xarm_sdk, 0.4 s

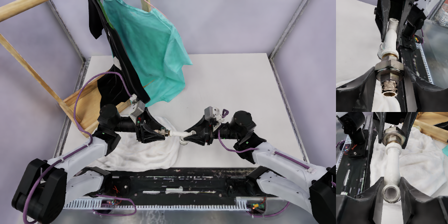R 161 -34 199, 4 100 -3, 100 -4 -7, 23. L 169 59 206, -4 -100 -1, -95 4 32, 40. Camera -110 13 856, 49 3 -87, 1 -100 -3
right.set_servo_cartesian([160.7, -33.6, 198.8, -111.7, -85.8, 19.3])
right.set_gripper_position(231)
left.set_servo_cartesian([168.8, 59.1, 206.2, 91.4, -71.3, -3.8])
left.set_gripper_position(393)

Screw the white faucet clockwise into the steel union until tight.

right.set_servo_cartesian([158.6, -35.4, 203.0, -91.2, -27.2, -1.6])
right.set_gripper_position(0)
left.set_servo_cartesian([167.9, 57.0, 205.6, 268.4, -54.0, -181.8])
left.set_gripper_position(0)
